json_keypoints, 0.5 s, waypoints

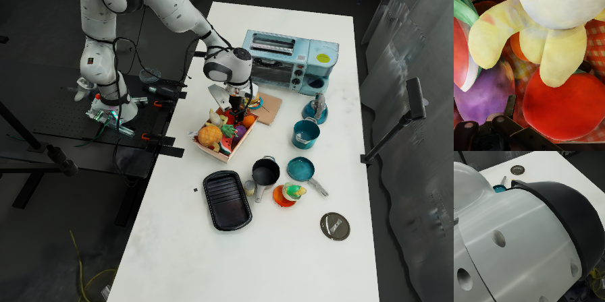R 518 5 73, -10 -6 -99, -61 79 1, 88. Camera 623 -842 1112, -8 54 -84, 99 15 1
{"arm": {"points": [530.2, 12.8, 192.0, 551.2, -37.4, 72.2, 485.3, 48.3, 73.5]}}

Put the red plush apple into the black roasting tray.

{"arm": {"points": [530.3, 13.1, 175.7, 550.1, -36.4, 55.3, 486.8, 51.6, 57.6]}}
